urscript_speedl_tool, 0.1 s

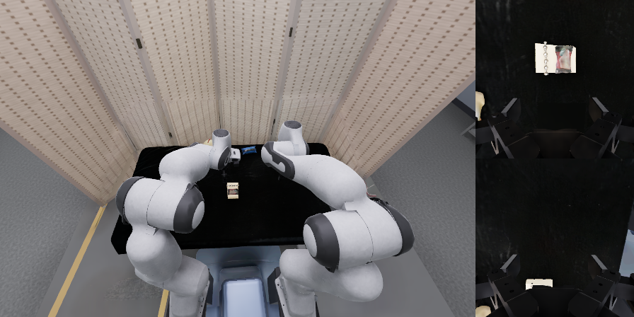R 222 834 588, 0 100 0, 9 0 -100, 85. L -68 912 620, 0 100 0, 9 0 -100, 85. Camera 1109, 1 78 63, 100 -1 0

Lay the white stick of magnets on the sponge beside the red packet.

speedl(in_tool([0.000, 0.000, 0.000, 0.00, 0.00, 0.00]), a=5) # right
rq_move(0) # right
speedl(in_tool([0.000, 0.000, 0.000, 0.00, 0.00, 0.00]), a=5) # left
rq_move(0) # left
